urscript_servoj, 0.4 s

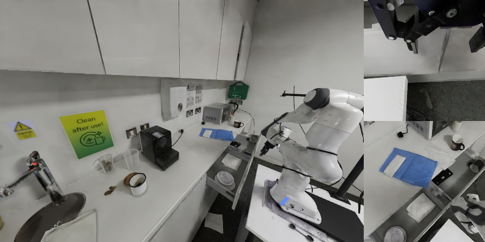R joints 38 -14 -112 -157 22 166 -93, 164 -381 -73, 32 0 -95, -5 -100 -2, 87. Camera 220 784 605, 61 -71 -35, -76 -65 0
servoj([0.6698, -0.2457, -1.9606, -2.7442, 0.3901, 2.8990, -1.6209])
rq_move(1)

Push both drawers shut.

servoj([0.8683, -0.3617, -2.1861, -2.7057, 0.3391, 2.9941, -1.6389])
rq_move(0)
